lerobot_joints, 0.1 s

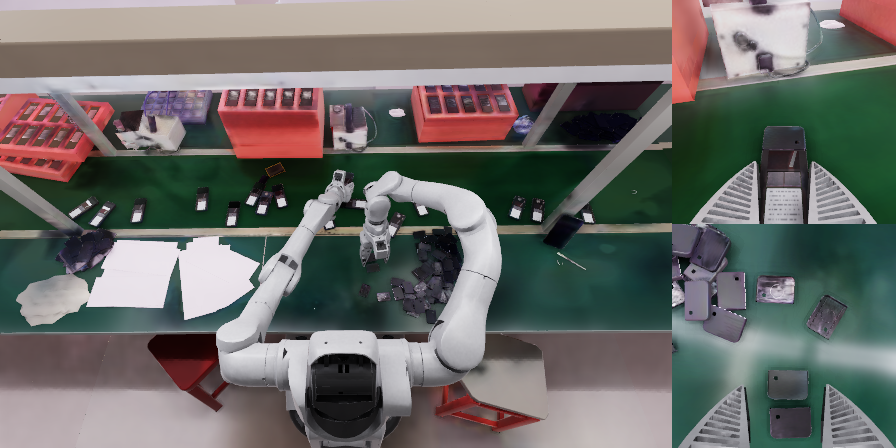R joints 37 -25 -132 -84 0 49 54, 427 -116 57, -17 -3 -99, -16 99 -1, 72. L joints 23 -3 34 -45 -31 36 13, 813 -11 20, 76 -20 -63, -25 -97 0, 48. Camera -114 -4 1269, 50 2 -86, 0 -100 -3
{"right_j1.pos": 37.5, "right_j2.pos": -24.8, "right_j3.pos": -131.8, "right_j4.pos": -83.7, "right_j5.pos": 0.1, "right_j6.pos": 49.4, "right_j7.pos": 54.2, "right_grip.pos": 60, "left_j1.pos": 22.9, "left_j2.pos": -2.6, "left_j3.pos": 34.3, "left_j4.pos": -45.2, "left_j5.pos": -31.2, "left_j6.pos": 35.9, "left_j7.pos": 13.5, "left_grip.pos": 40}

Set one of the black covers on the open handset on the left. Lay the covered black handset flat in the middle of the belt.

{"right_j1.pos": 37.5, "right_j2.pos": -24.7, "right_j3.pos": -131.7, "right_j4.pos": -83.8, "right_j5.pos": 0.1, "right_j6.pos": 49.3, "right_j7.pos": 54.1, "right_grip.pos": 60, "left_j1.pos": 22.7, "left_j2.pos": -2.7, "left_j3.pos": 34.5, "left_j4.pos": -44.6, "left_j5.pos": -31.0, "left_j6.pos": 35.7, "left_j7.pos": 13.3, "left_grip.pos": 28}
